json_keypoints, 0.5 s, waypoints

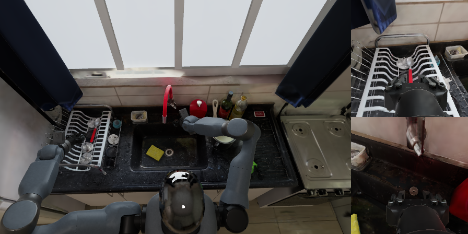R 658 -12 22, 56 26 -79, 42 -91 0, 50. L 489 561 173, 72 -8 -69, -12 -99 0, 32. Camera -84 23 1232, 54 -2 -84, -3 -100 0
{"right": {"points": [591.2, -43.0, 117.0, 643.2, 19.9, 22.3, 672.9, -43.8, 22.4]}, "left": {"points": [402.0, 570.6, 255.3, 485.5, 534.9, 172.7, 491.7, 586.4, 173.0]}}

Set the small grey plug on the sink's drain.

{"right": {"points": [597.4, -39.7, 111.1, 658.6, 4.2, 16.6, 670.6, -21.7, 16.7]}, "left": {"points": [401.8, 571.6, 255.1, 485.3, 535.1, 172.8, 491.9, 586.6, 173.1]}}
